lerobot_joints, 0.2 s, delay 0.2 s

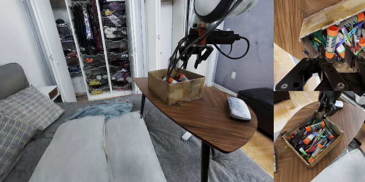R joints -14 -15 21 -132 -3 137 32, 553 49 164, 32 -10 -94, 37 93 3, 42. Camera 47 463 315, 88 -26 -40, -31 -95 -4
{"j1.pos": -14.4, "j2.pos": -15.2, "j3.pos": 20.8, "j4.pos": -132.1, "j5.pos": -3.0, "j6.pos": 136.9, "j7.pos": 32.4, "grip.pos": 48}

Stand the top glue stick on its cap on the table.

{"j1.pos": -15.3, "j2.pos": -12.0, "j3.pos": 22.4, "j4.pos": -128.6, "j5.pos": -7.3, "j6.pos": 136.7, "j7.pos": 35.5, "grip.pos": 48}
